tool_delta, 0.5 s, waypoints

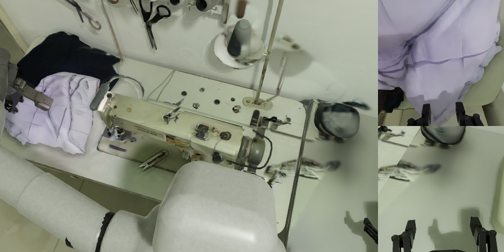R 529 952 153, -5 56 83, 100 -2 7, 72. L -583 1013 548, -25 97 8, -26 1 -97, 33. Camera 1131, 0 91 42, 100 0 0

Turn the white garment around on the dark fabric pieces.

R500500500500500500501 L505499533499499500501
